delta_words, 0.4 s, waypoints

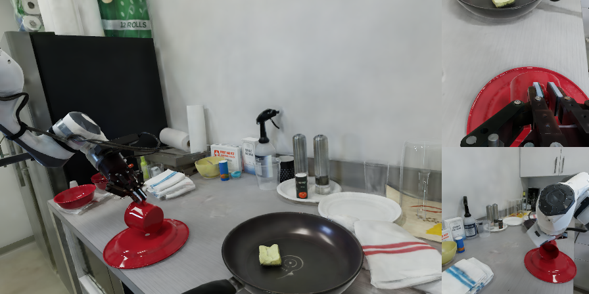R -279 299 728, 63 64 -44, -58 0 -82, 10. Camera 441, -3 23 97, 99 12 0

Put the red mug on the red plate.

R left 1 near 1 tipaway 0 close 9
